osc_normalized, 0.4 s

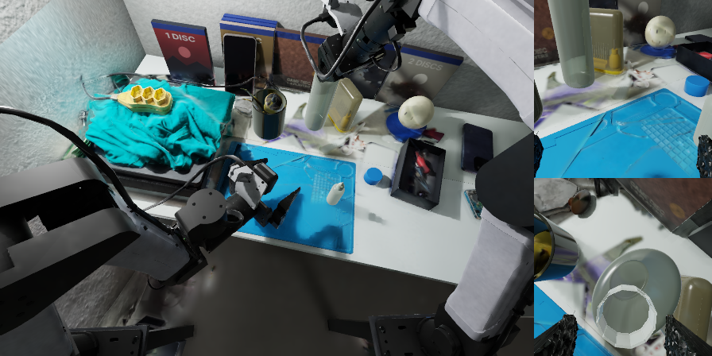R 484 -157 185, 39 21 -90, 47 -88 -1, 54. L 296 -44 82, 67 -73 -12, -74 -67 0, 93. Camera 48 -1 549, 47 -3 -88, -4 -100 2

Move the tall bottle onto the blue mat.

[0.004, 0.001, -0.010, 0.000, 0.000, 0.000, -0.07, 0.000, 0.000, 0.000, 0.000, 0.000, 0.000, -1.00]
